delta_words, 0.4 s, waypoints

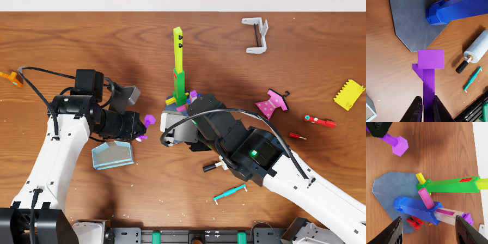R 12 672 251, -42 71 57, 12 -57 81, 44. L -109 752 244, 56 82 12, 82 -53 -22, 8. Camera 909, 0 94 33, 100 0 0

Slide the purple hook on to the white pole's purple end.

R left 9 down 2 near 16 tipaway 9 ccw 18 tipright 4 open 1 L right 27 up 9 near 28 tipnear 4 tipright 5 close 8
